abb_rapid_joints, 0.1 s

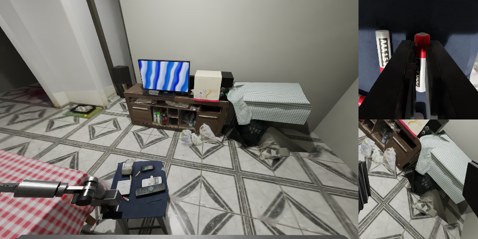R joints 156 12 -52 -108 107 128 8, 350 -514 763, 88 1 -47, 31 -77 57, 72. L joints 66 57 -21 -94 -36 60 98, 360 397 8, 3 4 -100, -6 100 4, 7. Base. Camera 80 1 822, 81 1 -58, 0 -100 -1
T_ROB_R: MoveAbsJ [156.4,11.7,-52.3,-107.6,107.4,127.7,7.6], vmax, fine, tool0;
T_ROB_R: g_MoveTo 71.9;
T_ROB_L: MoveAbsJ [66.4,57.1,-20.7,-94.4,-36.1,60.1,98.5], vmax, fine, tool0;
T_ROB_L: g_MoveTo 6.7;
Set_base [0.0,0.0,0.0];

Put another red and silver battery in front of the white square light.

T_ROB_L: MoveAbsJ [66.5,57.6,-20.5,-93.4,-36.1,59.5,98.7], vmax, fine, tool0;
T_ROB_L: g_MoveTo 4.6;
